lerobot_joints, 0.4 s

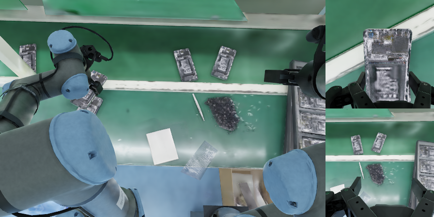R joints -73 -53 -112 -76 82 16, 374 -301 431, 50 0 -87, -2 -100 -1, 88. L joints -69 -104 -119 -48 90 47, 502 293 54, -1 0 -100, -44 -90 1, 75. Camera 79 0 958, 36 0 -93, 3 -100 1
{"right_j1.pos": -72.7, "right_j2.pos": -53.4, "right_j3.pos": -111.7, "right_j4.pos": -75.9, "right_j5.pos": 81.9, "right_j6.pos": 15.6, "right_grip.pos": 100, "left_j1.pos": -68.9, "left_j2.pos": -103.7, "left_j3.pos": -118.6, "left_j4.pos": -48.0, "left_j5.pos": 90.0, "left_j6.pos": 46.5, "left_grip.pos": 85}

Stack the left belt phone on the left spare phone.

{"right_j1.pos": -72.7, "right_j2.pos": -53.4, "right_j3.pos": -111.7, "right_j4.pos": -75.9, "right_j5.pos": 81.9, "right_j6.pos": 15.6, "right_grip.pos": 100, "left_j1.pos": -62.5, "left_j2.pos": -94.1, "left_j3.pos": -132.8, "left_j4.pos": -43.1, "left_j5.pos": 90.1, "left_j6.pos": 46.5, "left_grip.pos": 39}
